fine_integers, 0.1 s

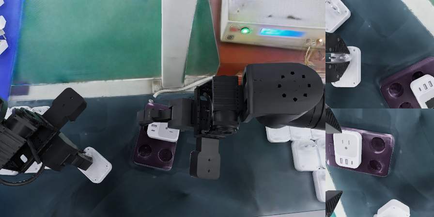R 349 3 107, 13 40 -91, 3 91 41, 102. L 269 195 96, -2 -14 -99, -67 -74 11, 14. Camera 168 3 757, 32 -1 -95, -3 -100 0
34871,316,10674,888,29506,6243,10245,26942,19547,9603,28074,-10752,476,1410

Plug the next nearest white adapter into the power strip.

34597,885,11401,184,28869,7645,10178,27640,19302,11083,26958,-10187,1163,0
